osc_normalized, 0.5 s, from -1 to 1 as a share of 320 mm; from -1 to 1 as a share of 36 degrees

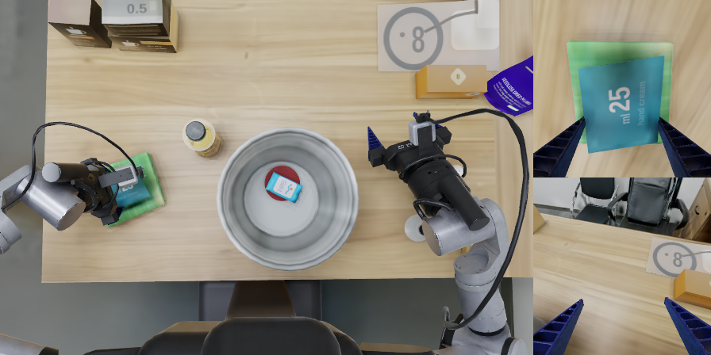R 443 -306 207, 78 24 -57, 29 -96 0, 103. L 307 335 65, 7 -16 -98, -94 -35 -1, 89. Camera 278 -12 1111, 5 -2 -100, -1 -100 2

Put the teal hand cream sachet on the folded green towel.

[0.000, 0.000, 0.000, 0.000, 0.000, 0.000, -1.00, 0.002, -0.008, -0.019, 0.000, 0.000, 0.000, -0.59]
